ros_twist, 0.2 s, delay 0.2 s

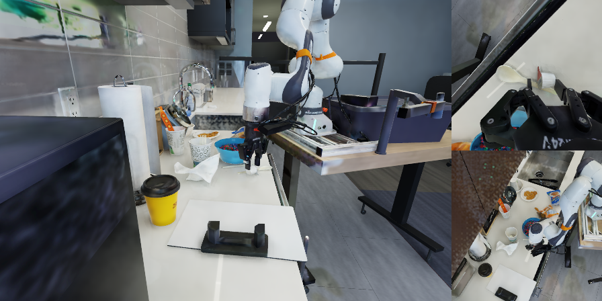R 451 364 34, 0 -1 -100, 89 45 -1, 48. Camera 750 1113 380, -24 -91 -34, -97 25 1

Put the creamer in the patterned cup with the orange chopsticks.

twist: {linear: {x: 0.001, y: -0.001, z: -0.004}, angular: {x: 0.00, y: 0.00, z: 0.00}}
gripper: {position: 0.048}
